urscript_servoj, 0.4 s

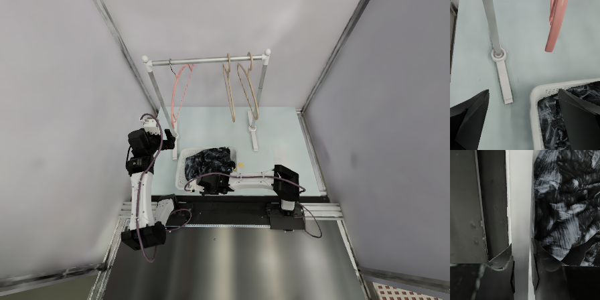R joints 80 105 74 -31 5 -16, 98 99 72, 16 44 -88, 98 3 20, 13. L joints 12 49 57 -31 16 4, 290 322 288, 92 -10 -38, -8 -99 7, 86. Camera -168 16 950, 51 1 -86, 1 -100 -1
servoj([1.3924, 1.8252, 1.2981, -0.5464, 0.0824, -0.2779]) # right
rq_move(216) # right
servoj([0.2107, 0.8604, 1.0006, -0.5488, 0.2867, 0.0709]) # left
rq_move(2) # left

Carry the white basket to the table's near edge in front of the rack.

servoj([1.3653, 1.8154, 1.2570, -0.5389, 0.1826, -0.2907]) # right
rq_move(255) # right
rq_move(0) # left
